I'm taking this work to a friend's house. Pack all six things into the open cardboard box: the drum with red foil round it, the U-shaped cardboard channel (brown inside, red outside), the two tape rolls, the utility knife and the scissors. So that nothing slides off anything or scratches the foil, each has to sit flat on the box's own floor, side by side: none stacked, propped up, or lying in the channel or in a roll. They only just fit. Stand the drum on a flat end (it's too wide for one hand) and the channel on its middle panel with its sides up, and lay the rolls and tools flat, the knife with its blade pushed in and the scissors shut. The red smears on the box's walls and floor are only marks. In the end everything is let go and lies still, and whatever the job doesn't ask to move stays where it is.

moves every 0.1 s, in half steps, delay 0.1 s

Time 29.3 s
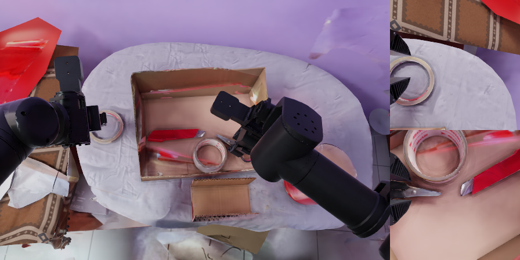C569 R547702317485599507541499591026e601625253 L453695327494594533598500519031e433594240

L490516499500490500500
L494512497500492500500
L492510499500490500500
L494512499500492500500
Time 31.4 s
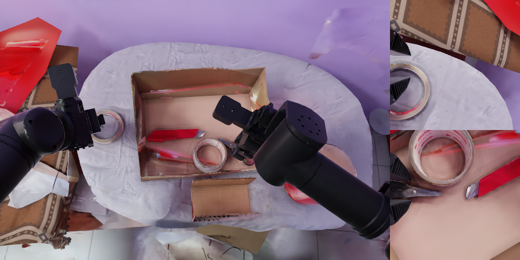C569 R548704315485599507541499591026e604626253 L450703327489594532595500531031e435598240

R501512496 L501518496
R498510498 L501518496
R497510495 L500516498
R497510495 L501516496
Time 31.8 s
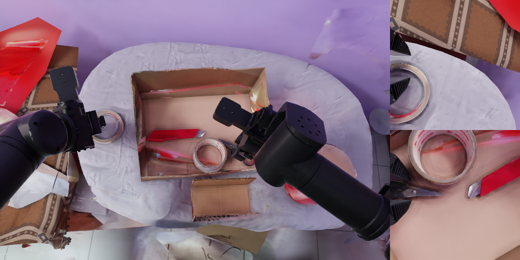C569 R549706315485599508541499591026e604626252 L451706326490594532595500531031e437599241

R497510495e505498505 L499514496
R496506497e505498507 L501508496500502500469
R503498505 L500504498500502500469
L498502498500500500479
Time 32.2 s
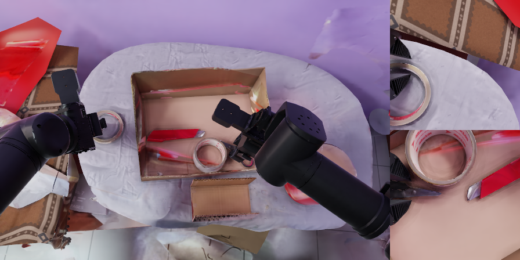C569 R548707315484598507541500591026e604626253 L451707326490594532595500530011e437600241

L498502498500500500490
L498502498500500500490
L498502498500500500490
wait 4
R500500500500500500514 L498472498
R500500500500500500509 L498444498
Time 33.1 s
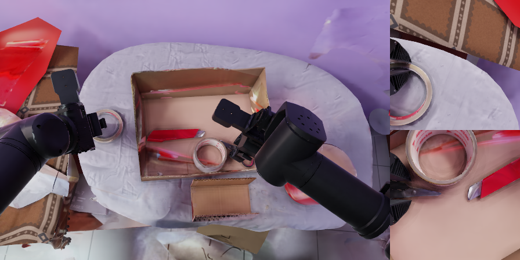C569 R549707315484599507541500591027e604626253 L450706325490594532595500531011e436599240

R500500500500500500507 L505424507
L511418512
L511418512
L507442511
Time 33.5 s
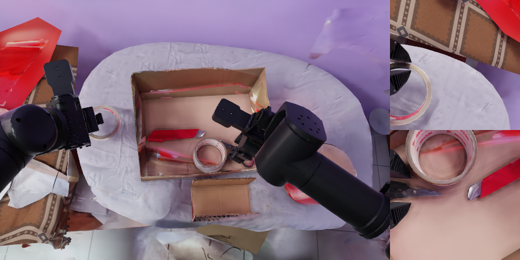C569 R549707315484599507541500591034e605626253 L451692324489594531595500531011e431593237

R500488500 L524450503
R500474500 L542448492
R500468502 L552442491
R498480502e514494512 L533462494
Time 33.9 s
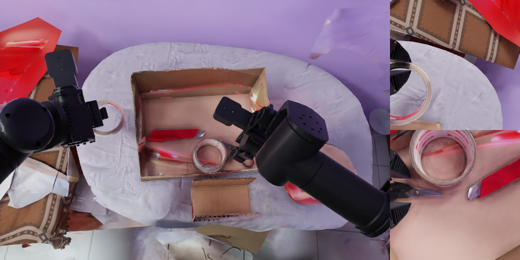C569 R549703315484599507541500591034e606625254 L457682322489594532595500531011e429591235

R512468502e528490516 L542480492e501512490
R526448504 L557486482e507520491
R527438506 L578488476
R516458504 L552490487
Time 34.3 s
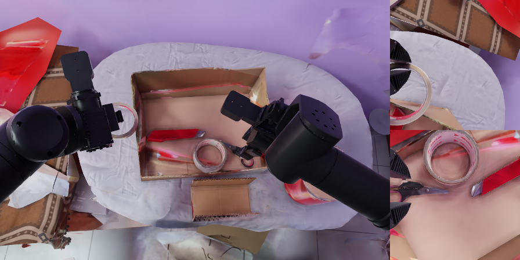C569 R553694314485599506541501591034e612623257 L467679318489594532595501531011e430592234

R523462505 L550504489
R536456501 L557518484
R544450504 L572526474
R525472495 L547518482
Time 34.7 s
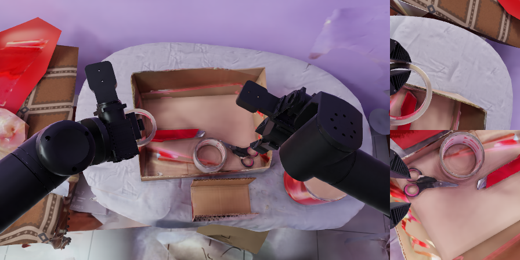C569 R560684316485599507541500591034e619621259 L477682315489594532595500531011e432597234

R533476498 L540526487
R546466500 L542538488
R554462503 L551548479
R534472503 L534534487
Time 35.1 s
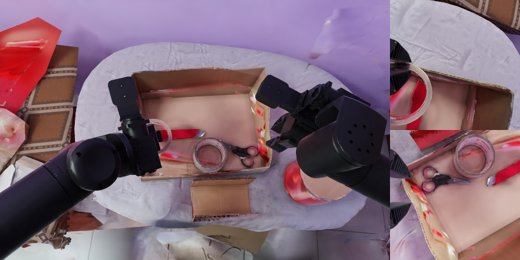C569 R568678315485599507541500591034e625620258 L486690312490594533595500530011e436603234

R528476504 L525530491e521530495
R528478502 L521528495e521528495
R527478506 L523528493
R520482503 L516520500
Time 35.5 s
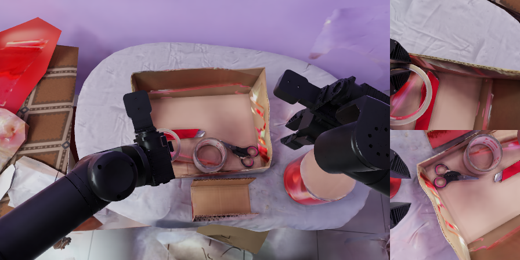C569 R574674315485599507541500591034e631619258 L490696310490594532595500531011e440608233

R516486504 L514518498
R514488504 L510514499
R512490504 L510510499
R510490501 L510508499
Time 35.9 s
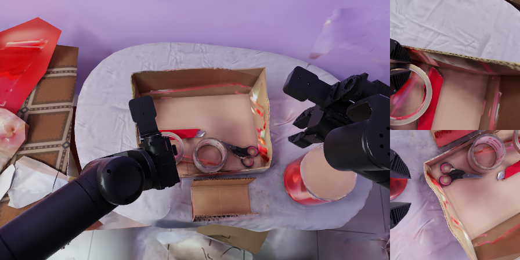C569 R577672316485599507541500591034e634617258 L492699309490594532595500531011e442610233

R510492501 L510508501
R510492503 L510508501
R508492501 L510508501
R504494501 L506504501
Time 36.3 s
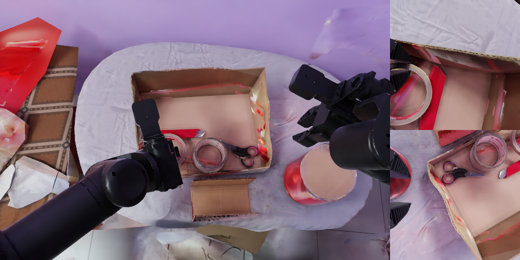C569 R579670316485599507541500591034e635617258 L494701308490594532595500531011e443611233

L504500503
L501496504
L501496504
L501498504
L501498504
L501496504
L501498504
L501498504
L501498504
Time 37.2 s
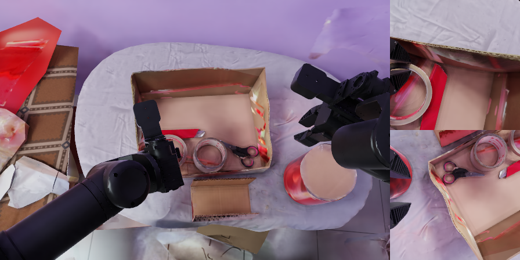C569 R579670316485599507541500591034e636616258 L494702308490594532595500530011e443611233

hold
hold
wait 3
L507502491
L512506484
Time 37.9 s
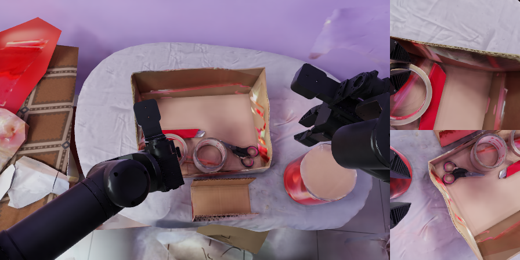C569 R579670316484599507541500591034e636616258 L494701309490594533595500531011e443612233

L513508482
L508514485
L506514489
L506518489
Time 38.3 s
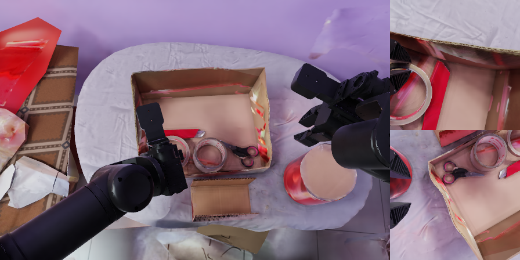C569 R579670316484599507541500591034e636616258 L496703307490594533595499531011e444613233

L506518489
L504516488
L504520486
L504518486
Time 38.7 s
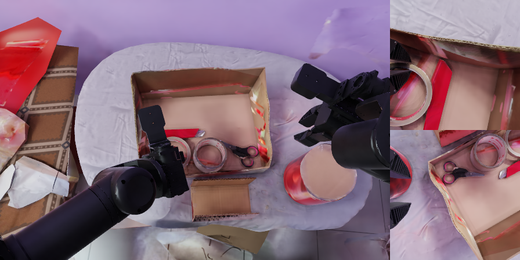C569 R579670316484599507541500591034e636616258 L497705307490594534595499531011e445613233

L502512486
L500508488
L501504492
L501504492
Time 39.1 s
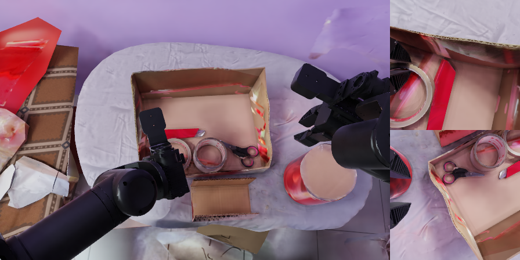C569 R579670316484599507541500591034e636616258 L497706306490594533595499531011e445614232

L501504494
L499504494
L499502496
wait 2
R522500489504494503500 L500500500500500502514
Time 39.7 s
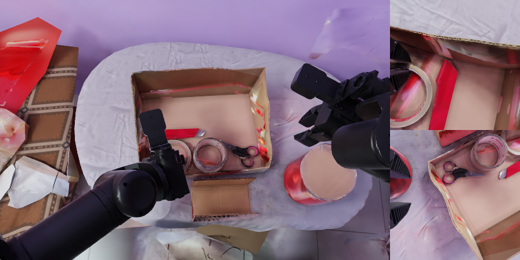C569 R579670316484599507541500591034e638617256 L497706305490594533595500531011e445614232

R544502476508490503500 L500500500500500502509
R558508462510490503500 L502484500500500500507
R558508458510488503500 L502468502
R556508461508488503500 L501462506
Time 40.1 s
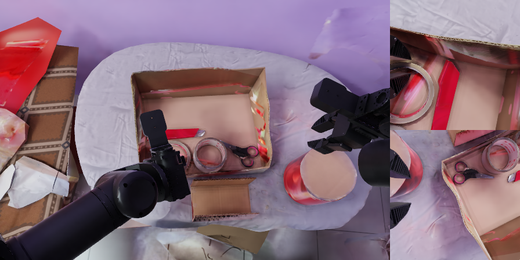C569 R590670310481597513533494594034e647618244 L497704304489594532595500531019e445613232

R556510463507488505500 L513466506502512500517
R560514462509488505500 L525468506502522500517
R560514462508490503500 L528470504502524500513
R560514462508490503500 L530472504502526500505
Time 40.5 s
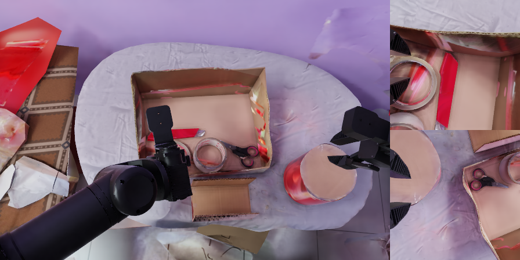C569 R601672304477596517525489596034e658615225 L501698304494594533598500519035e443611234

R562514462510490503500 L532472502502526500500
R562516460508490503500 L530472504502524500500
R562516460507490505500 L530474504500526500500
R566516461509490505500 L532474504500528500500
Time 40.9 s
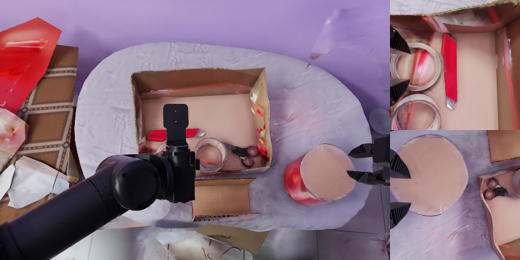C569 R612674297471593522516482597034e665607209 L508694303500594533600500499036e442609237

R566518463508490503500 L532474504502526500500
R540514475e515468468 L542474502502530500500e510500517
R517508490 L550472501502536500500e515502524
R503502496 L556470506502538498500
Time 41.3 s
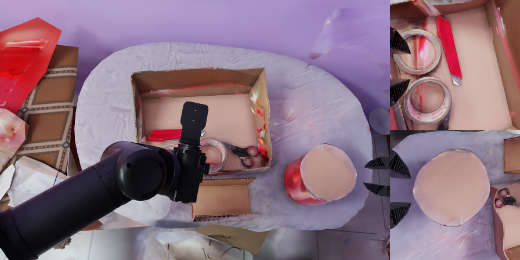C569 R620676292468592524512479597034e669600199 L516689302508594532597500476036e444608242

L553472507502538498500
L556478504502538500500
L554482503504538501500
L556484504502538500500
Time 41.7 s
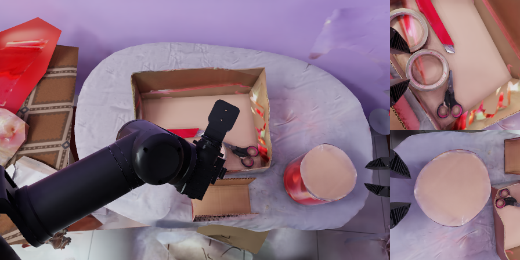C569 R620676292468592524513479597034e669600199 L528685301518594529586499450036e448607249

L554486503502538500500
L558486504502538500500
L558486502502538502500
L560484502502538500500
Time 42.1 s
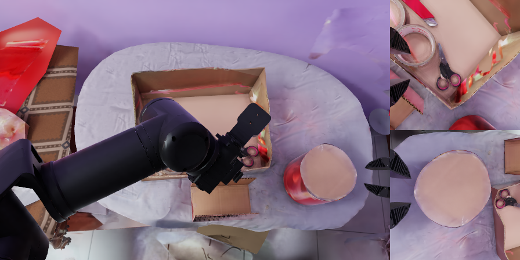C569 R620676292468592524513479597034e669600199 L539683300525594522569499427036e455606257

L560486502502538500500e543490540
L556486504504538501500e541484542
L554486501502538500500
L550486501502538500500
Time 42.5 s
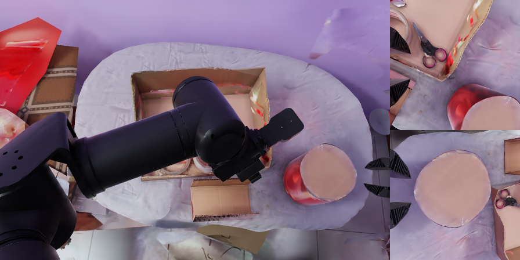C569 R620676292468592524512479597034e669600199 L551681299531594514546498411036e463603266

L554486503504538501500
L554488501504540503500
L554486501504540501500
L548488505504534501500
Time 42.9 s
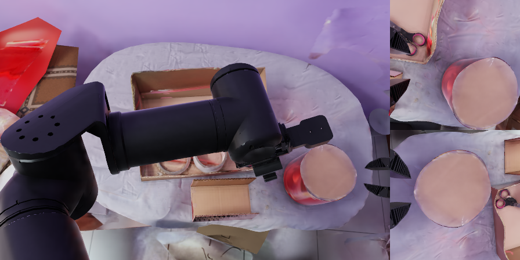C569 R620676292468592524512479597034e669600199 L563679298535594505518499402036e472596275

L540490505502528502500
L534492505502524502500
L517494506504512501500
L514496504504510501500
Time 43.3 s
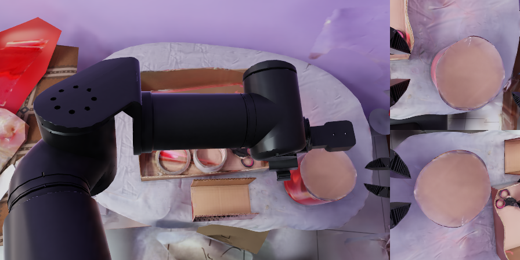C569 R620676292468592524512479597034e669600199 L570678298534594500502499400036e478590280

L518494502502512500500
L520494505502512500500
L515496506502510500500
L514496504502510500500
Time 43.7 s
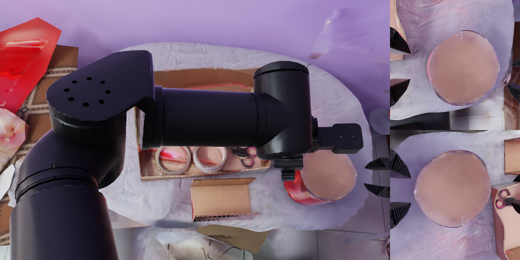C569 R620676292468592524512479597034e669600199 L573677297534594497494499400036e481588281

L513494506502510500500
L513494506502508500500
L511496506502506500500e508500501
L507496505
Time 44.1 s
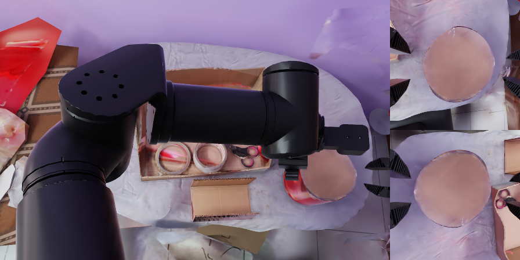C569 R620676292468592524512479597034e669600199 L575677297533594495487499401036e483586282

L506498501
L506496503
L504498503
L503496505
L503496505
L504498503
hold
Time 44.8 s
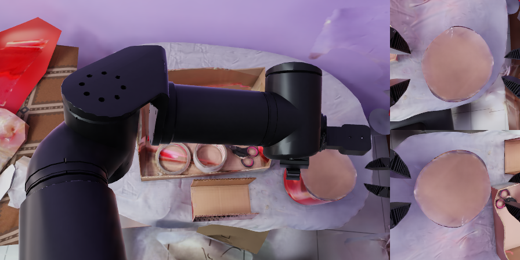C569 R620676292468592524512479597034e669600199 L576677297534594495487499401036e484587282

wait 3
R502520502 L508520503
R505540505 L516538504
R504532503 L509532495
R498526502 L503528492
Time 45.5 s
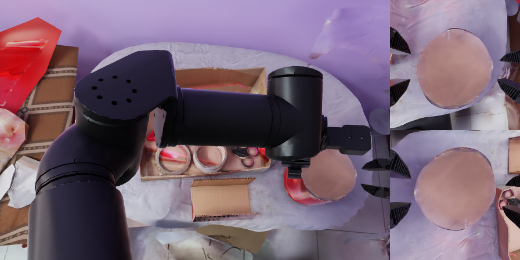C569 R621682292468592524512479597034e668601200 L578681298534594496488500401036e486589282

R495528503 L505530497
R496528501 L503534494
R496522501 L501528494e504526488
R492512501 L505516495e504524488
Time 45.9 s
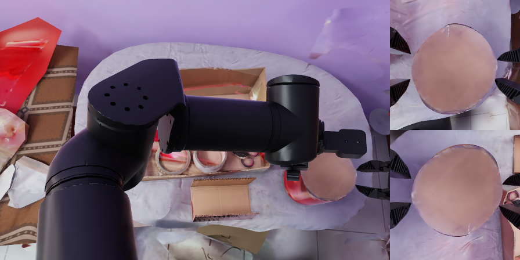C569 R620686293468592524512479597034e667603201 L579686299533594496487501401036e488592281

R488506500 L511508491
R492502503 L509502495
R490500503 L508502497
R486500502 L512500498
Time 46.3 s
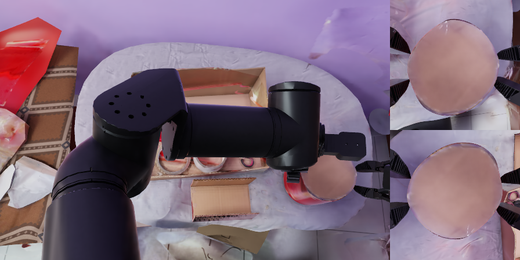C569 R619687293469592524513479597034e667604202 L580688298533594496488500401036e490594280

R480500499 L517498496
R476500497 L521496495
R477500495 L519496495
R475500492497496504500 L519494495
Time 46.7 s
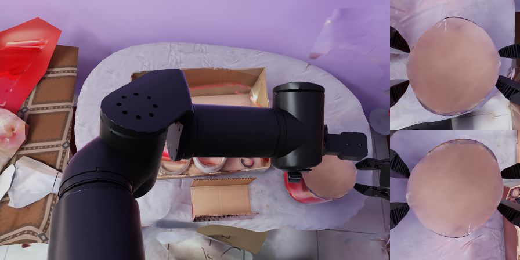C569 R619687295471592525514478597034e666605202 L580688298532595496488500401038e491594280

R475500490497496506500 L517492492
R475498490497496506500 L517492492501502494500
R477498491497496506500 L519492493501502494500
R477498491497496506500 L519492493
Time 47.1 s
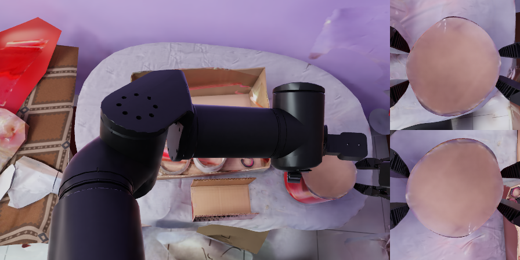C569 R619687295471592525513478597035e666605203 L580688298532595496489500401038e491594280

R477500491497498506500 L519492493
R477500491499498506500 L519492493
R464478499499496506500 L506472503
R451456507497496506500 L492450511499504496500
R438430524 L480422530501504494500
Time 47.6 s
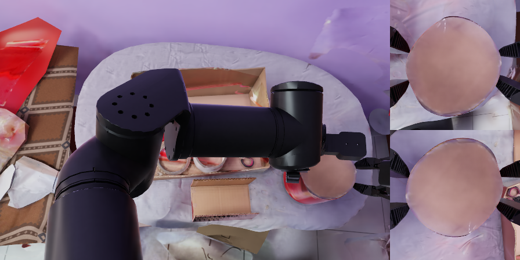C569 R616684296471593524514479597035e666606205 L577685299531595495488499401038e488592280

R431418531 L471406536501504494500
R422416538 L464406541503504494500
R418420539501498504500 L459410545503504494500e447454505
R418440537 L460432541e452466499
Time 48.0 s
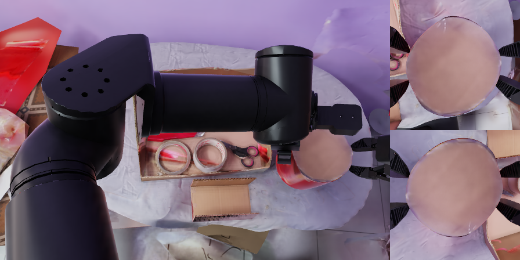C569 R606668304471593524516480597035e664610216 L567669307532595495487499401038e478582282

R422458536501496504500 L463452537
R427470528499494504500 L467460534
R425476528499494504500 L465466534
R423482532497496504500 L463472537503504496500
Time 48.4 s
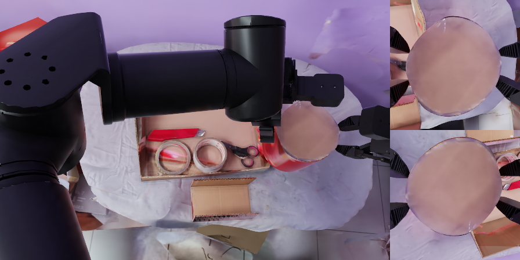C569 R594661312471592526516478596035e658614230 L556662316532595495487499401038e469576281

R423486530497496504500 L463476535
R423492530497494504500 L463484537501504496500
R421500529497494504500 L461492537501506496500
R421502529 L461494537501506496500
